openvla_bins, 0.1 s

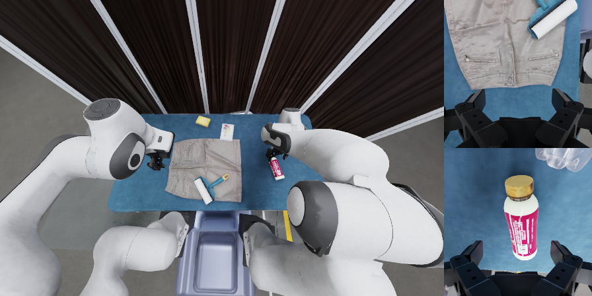R 340 73 800, 8 75 66, 99 -14 5, 85. L -250 35 575, 0 36 93, -9 93 -36, 85. Camera 874, 1 -35 -94

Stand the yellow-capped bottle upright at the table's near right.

129 128 130 127 126 125 255 128 128 128 128 128 128 255
